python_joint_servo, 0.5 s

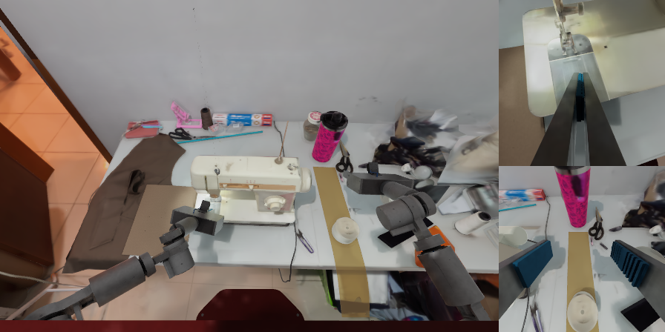R joints 113 -89 72 78 -7 -54 -157, 507 -363 230, 72 1 -69, -2 -100 -3, 74. L joints -92 -94 141 -66 32 43 -53, 438 144 85, 58 -17 -79, -27 -96 1, 0. Torso joints 360. Base. Camera 59 1 889, 59 0 -81, 0 -100 0
right.servo_j([1.965, -1.546, 1.255, 1.354, -0.119, -0.951, -2.734])
right.gripper.move(0.074)
left.servo_j([-1.609, -1.647, 2.454, -1.154, 0.554, 0.752, -0.924])
left.gripper.move(0.000)
torso.move(0.360)
base.move(0.000, 0.000, 0.000)

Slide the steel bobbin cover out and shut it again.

left.servo_j([-1.627, -1.657, 2.449, -1.127, 0.548, 0.742, -0.924])
